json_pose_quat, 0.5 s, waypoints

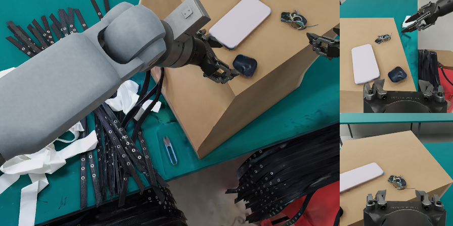R 706 -352 438, 80 17 -58, 20 -98 -1, 63. L 619 -127 460, 33 -62 -72, -91 -42 -5, 75. Camera 180 3 1125, 43 0 -90, -1 -100 0
{"right": {"position": [0.706, -0.352, 0.438], "rotation": [0.050, -0.883, -0.089, -0.458], "gripper": 0.063}, "left": {"position": [0.619, -0.127, 0.460], "rotation": [0.182, 0.775, -0.508, 0.329], "gripper": 0.075}}

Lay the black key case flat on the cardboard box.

{"right": {"gripper": 0.065}, "left": {"position": [0.618, -0.125, 0.457], "rotation": [0.178, 0.775, -0.510, 0.327], "gripper": 0.076}}
